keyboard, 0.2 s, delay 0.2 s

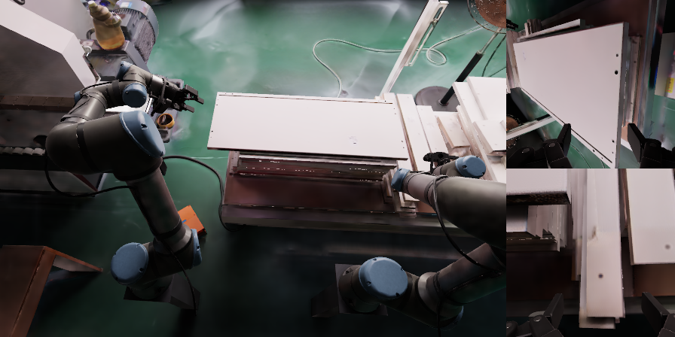R 663 1030 540, 2 95 31, 100 0 -7, 88. L -238 880 841, 73 68 8, -68 73 5, 69. Camera 1219, 0 86 52, 100 1 0

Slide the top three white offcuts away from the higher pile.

R> f26 w9 L> x1
